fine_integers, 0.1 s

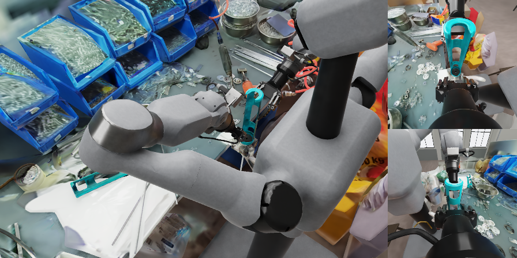R 238 -156 177, 13 81 -58, 99 -16 0, 52. L 251 -107 112, -7 -53 -84, -99 15 -1, 54. Camera -71 542 1016, 39 -49 -78, -78 -62 0
23801,-15553,17663,-17967,-15242,-9282,5243,25126,-10664,11160,17384,-20274,5142,5356

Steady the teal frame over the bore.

23825,-15566,17650,-17971,-15240,-9276,3754,24752,-9968,11364,17386,-20319,4998,5412
